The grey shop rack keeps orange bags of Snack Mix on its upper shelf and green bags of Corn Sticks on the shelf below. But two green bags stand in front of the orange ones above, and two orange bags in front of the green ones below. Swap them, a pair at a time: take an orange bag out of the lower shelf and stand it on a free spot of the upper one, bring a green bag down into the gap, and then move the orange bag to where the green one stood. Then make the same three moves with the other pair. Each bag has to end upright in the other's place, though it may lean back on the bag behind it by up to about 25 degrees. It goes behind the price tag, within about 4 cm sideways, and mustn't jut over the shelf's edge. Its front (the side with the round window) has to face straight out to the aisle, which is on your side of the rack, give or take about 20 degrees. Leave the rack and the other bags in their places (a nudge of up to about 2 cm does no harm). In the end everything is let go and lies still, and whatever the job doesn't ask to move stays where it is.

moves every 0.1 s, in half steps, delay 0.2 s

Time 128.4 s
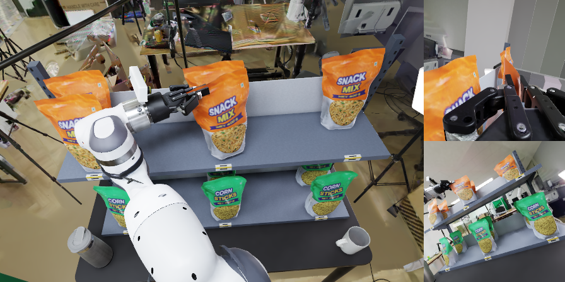C550 R490610391591495542541486410013e492620263

hold
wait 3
R526496497500502500490
R551492496500504500490
R578488496500506500490
R597484495498506499490
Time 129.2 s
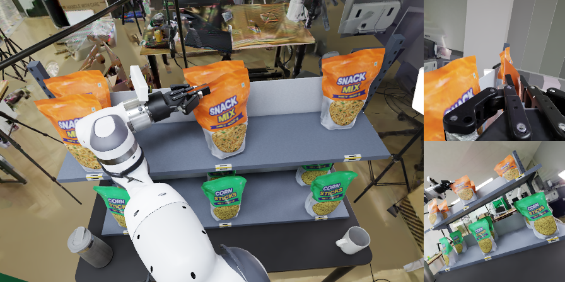C550 R491609391591494541540486409013e492620263

R599486496498504501490
R602488495496502501490
R600494494496502501490
R600496494496502501490
R577500494
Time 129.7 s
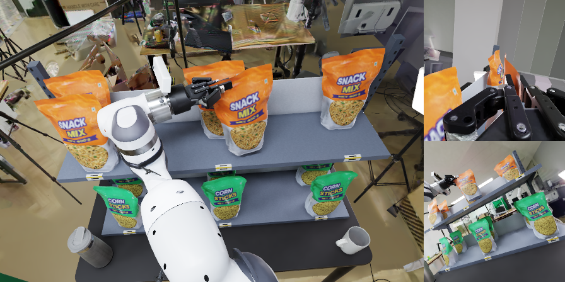C550 R508605392594494534533487407013e496619262

R576502496498500499490
R578504496498500499490
R590504500496502499490
R575506499
R579506501496502501490
